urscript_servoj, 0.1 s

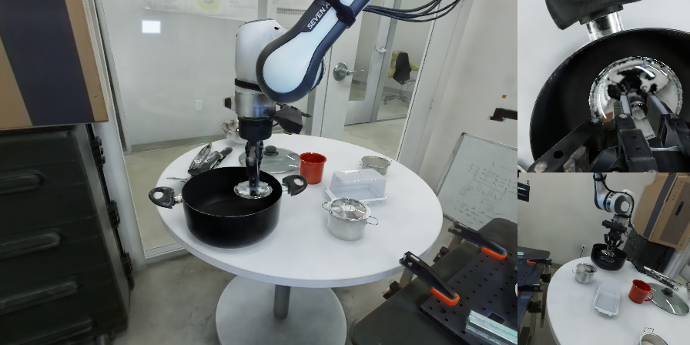R joints -5 29 27 -120 -20 143 -13, 534 226 123, -3 1 -100, -76 64 2, 18. Camera 39 552 446, 74 -50 -45, -56 -83 2
servoj([-0.0851, 0.4998, 0.4757, -2.0862, -0.3494, 2.5032, -0.2318])
rq_move(200)

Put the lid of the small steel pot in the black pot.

servoj([-0.0105, 0.5986, 0.3968, -2.0477, -0.4353, 2.5898, -0.1454])
rq_move(254)
